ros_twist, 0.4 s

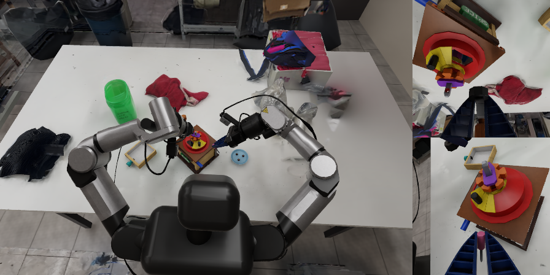R 406 -45 178, -8 77 -63, 90 -22 -38, 10. L 435 103 234, 45 -6 -89, 9 100 -2, 12. Camera -130 -32 1051, 55 3 -83, 5 -100 0

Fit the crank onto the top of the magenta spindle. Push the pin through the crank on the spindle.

right_twist: {linear: {x: 0.008, y: 0.007, z: 0.013}, angular: {x: 0.08, y: 0.09, z: -0.07}}
right_gripper: {position: 0.000}
left_twist: {linear: {x: 0.026, y: -0.049, z: 0.006}, angular: {x: 0.02, y: -0.05, z: -0.10}}
left_gripper: {position: 0.000}
